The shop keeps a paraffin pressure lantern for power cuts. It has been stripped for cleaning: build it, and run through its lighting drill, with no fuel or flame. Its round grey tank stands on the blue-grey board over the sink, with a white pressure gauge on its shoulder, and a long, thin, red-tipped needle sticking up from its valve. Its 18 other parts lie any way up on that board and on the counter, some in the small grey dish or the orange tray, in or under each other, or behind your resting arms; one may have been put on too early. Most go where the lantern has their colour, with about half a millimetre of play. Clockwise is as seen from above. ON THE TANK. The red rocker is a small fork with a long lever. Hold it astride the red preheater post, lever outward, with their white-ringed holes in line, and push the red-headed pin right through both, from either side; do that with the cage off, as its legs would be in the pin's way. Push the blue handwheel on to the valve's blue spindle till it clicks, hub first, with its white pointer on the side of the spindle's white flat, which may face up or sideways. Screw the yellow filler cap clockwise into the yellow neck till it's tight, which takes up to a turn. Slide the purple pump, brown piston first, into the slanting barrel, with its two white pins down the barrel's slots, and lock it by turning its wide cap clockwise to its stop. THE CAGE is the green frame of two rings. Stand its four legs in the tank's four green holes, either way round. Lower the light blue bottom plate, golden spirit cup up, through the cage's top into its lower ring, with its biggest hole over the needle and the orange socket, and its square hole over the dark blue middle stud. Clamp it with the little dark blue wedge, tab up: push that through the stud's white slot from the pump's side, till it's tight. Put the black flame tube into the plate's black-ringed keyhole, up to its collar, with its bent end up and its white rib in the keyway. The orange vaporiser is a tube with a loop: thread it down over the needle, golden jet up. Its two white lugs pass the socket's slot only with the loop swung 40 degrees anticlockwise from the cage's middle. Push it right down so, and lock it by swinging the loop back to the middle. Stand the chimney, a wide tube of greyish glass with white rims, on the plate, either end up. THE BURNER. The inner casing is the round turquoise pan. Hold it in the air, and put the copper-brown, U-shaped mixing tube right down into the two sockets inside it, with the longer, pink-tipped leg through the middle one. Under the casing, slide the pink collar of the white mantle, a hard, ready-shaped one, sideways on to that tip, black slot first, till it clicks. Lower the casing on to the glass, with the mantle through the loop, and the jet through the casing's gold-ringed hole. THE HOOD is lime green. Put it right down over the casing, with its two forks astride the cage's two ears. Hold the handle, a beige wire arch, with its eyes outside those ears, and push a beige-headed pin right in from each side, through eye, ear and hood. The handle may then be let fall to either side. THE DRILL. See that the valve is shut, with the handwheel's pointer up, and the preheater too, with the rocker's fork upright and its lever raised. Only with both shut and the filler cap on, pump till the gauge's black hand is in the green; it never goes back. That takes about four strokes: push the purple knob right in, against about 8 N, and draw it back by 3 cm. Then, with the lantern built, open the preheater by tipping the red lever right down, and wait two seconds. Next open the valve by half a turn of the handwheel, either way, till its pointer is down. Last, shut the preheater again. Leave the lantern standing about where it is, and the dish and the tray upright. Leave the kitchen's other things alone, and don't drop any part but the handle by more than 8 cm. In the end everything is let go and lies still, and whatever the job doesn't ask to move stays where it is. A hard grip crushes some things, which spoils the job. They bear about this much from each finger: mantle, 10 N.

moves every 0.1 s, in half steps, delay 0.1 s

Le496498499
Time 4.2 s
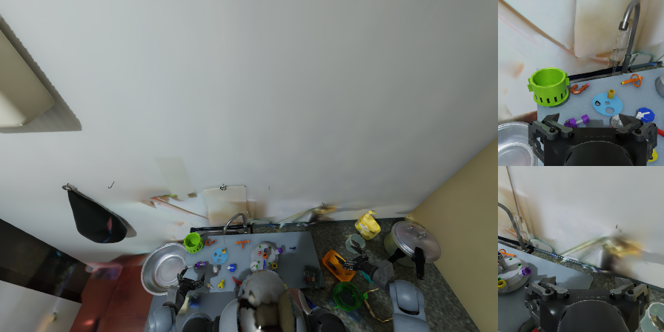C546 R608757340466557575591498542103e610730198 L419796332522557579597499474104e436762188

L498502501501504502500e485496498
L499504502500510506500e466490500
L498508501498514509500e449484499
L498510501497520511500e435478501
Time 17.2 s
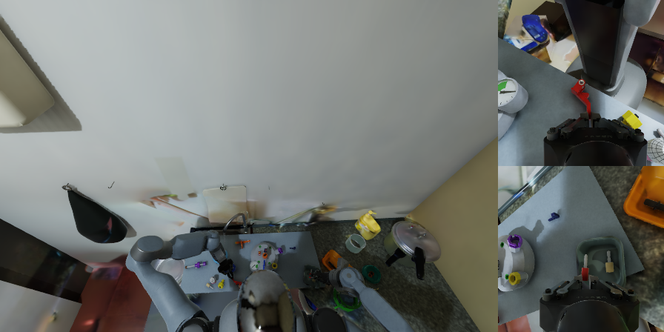C546 R576808322467590527583542463012e633705224 L467821324535584459418507444006e384699314

L445430510507476517495
L431432508508472519495
L431434506506472521495
L431432506506472521495
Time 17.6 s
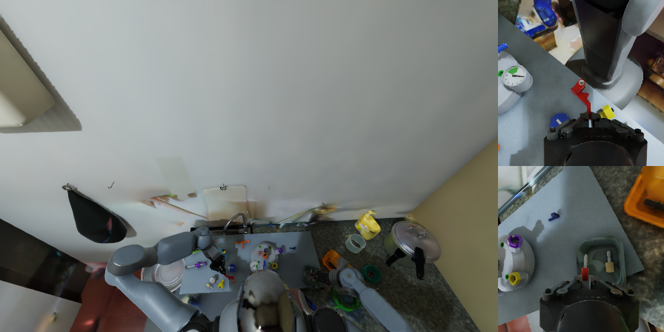C546 R576808322467590527583542463012e633705225 L455808326531590468429500430006e376690300

L432432510508472520495
L430432511508470520495
L430432511508472520495
L429434513508472520495
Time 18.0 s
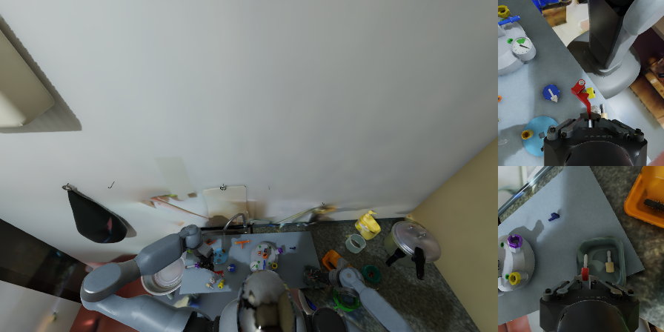C546 R576808322467590527583542463012e633705225 L439794328521595479446493416006e368686283

L429434513508472520495
L429438513512472519495
L431444513514472519495e491496434
L452480506522484512495e486528427
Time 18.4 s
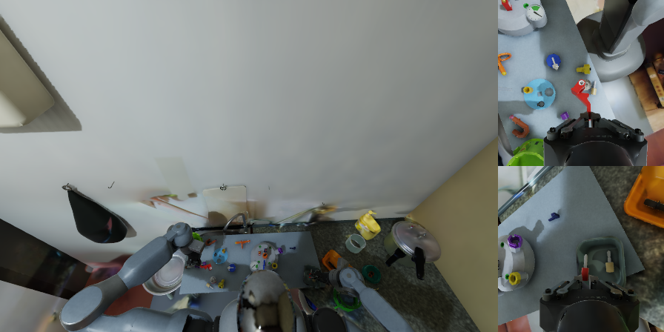C546 R576808322467590527583542463012e633705225 L424781330510599488467492406006e364691268

L466512506534496509495
L502542493533508498495
L528554496534516494495
L544552501531522491495
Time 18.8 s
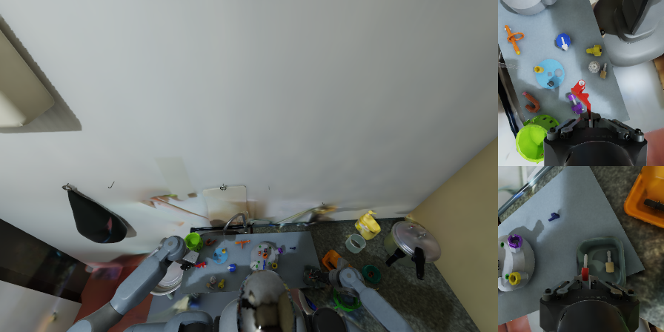C546 R576808322467590527583542463012e633705225 L417785332505599511468512406006e361711251

L554548505528524489495e527588431
L558540514526522490495e514522450
L564536510520524490495
L542522506513516494495
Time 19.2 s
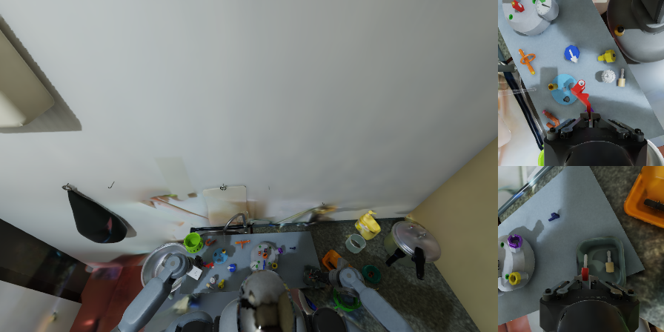C546 R576808322467590527583542463012e633705225 L428793336515594531455535417006e365731238

L542524506512516492495
L556526519518522490495e495480497
L544524508510516493495e491472505
L542524508511516495495
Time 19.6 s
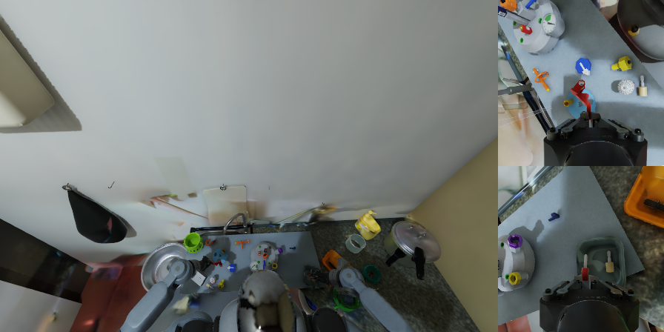C546 R576808322467590527583542463012e633705225 L438797339525588539448547429006e366731237

L556526519516520491495
L539522511511516495495
L536518516515516495495
L554518526520520492495
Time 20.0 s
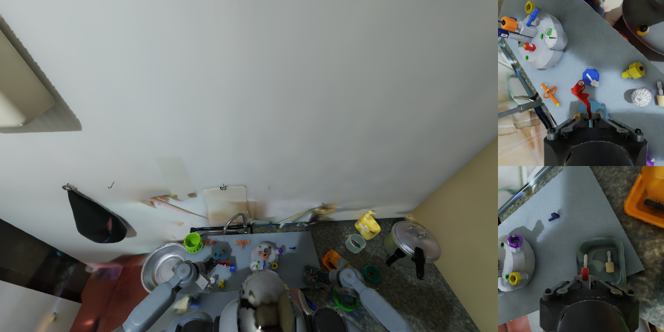C546 R576808322467590527583542463012e633705225 L448801342535582545442556441006e364728239

L542518515513516494495e495498525
L539508518516512499495
L555502523525514501495
L553498515518512499495
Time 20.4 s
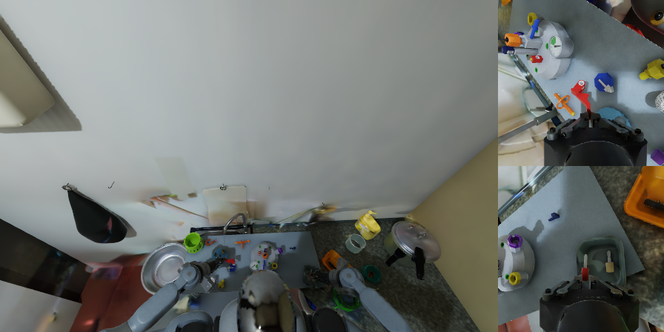C546 R576808322467590527583542463012e633705225 L458804347542575551437565457006e365732243

L553486511520510502495
L558476518528508508495
L554480507520506504495
L553478509520506504495
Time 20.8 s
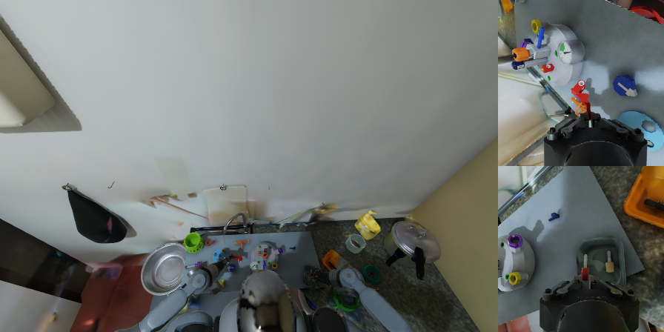C546 R576808322467590527583542463012e633705225 L470801350544566561432569474006e370746243

L557474514528506510495
L550478506521506506495
L552476505520506504495
L555472515526504509495
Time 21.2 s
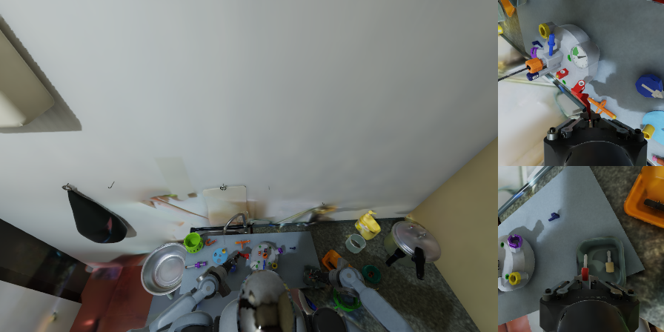C546 R576808322467590527583542463012e633705225 L478797352542559569428568487006e375756244

L550480506518504505495
L542482506516504506495
L536484508517504507495
L535488506514504504495
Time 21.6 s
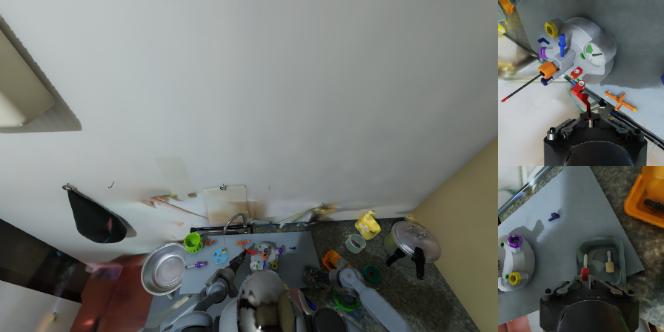C546 R576808322467590527583542463012e633705225 L488791354541550577424565499006e382765246

L525494507512502505495
L520496504509502503495
L516502504507502504495
L512508505505500503495
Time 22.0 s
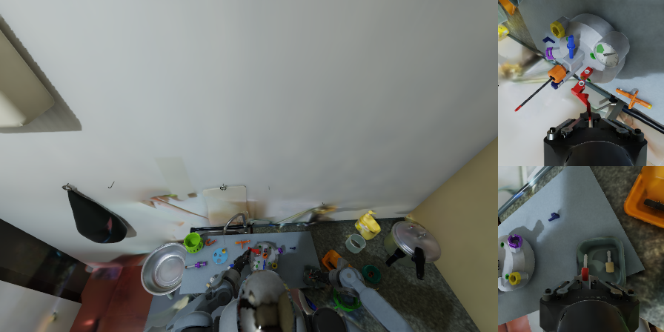C546 R576808322467590527583542463012e633705225 L493789355541544580422562506006e386770247

L511510503505500503495
L509508503
L509510503504502501495
L509508503505502503495
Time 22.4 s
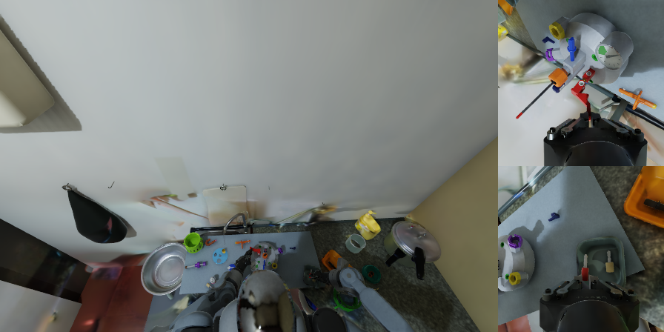C546 R576808322467590527583542463012e633705225 L496790356541541582421561509006e388772248

L507512502
L504508501
L499504502
L498504501
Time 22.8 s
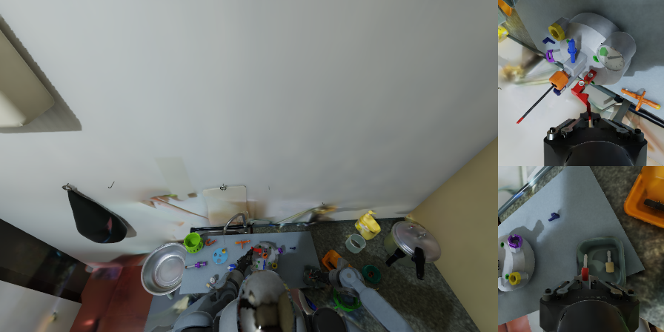C546 R576808322467590527583542463012e633705225 L497791356541541582421560510006e389773248

L498504501
L498504501
L498504501
hold
R499496517504498499490e505502509
R493486561516490497490e514506533
R481468618534480496490e524512566
R462446664548470498490e531514595
R434418689556460498490e529512623
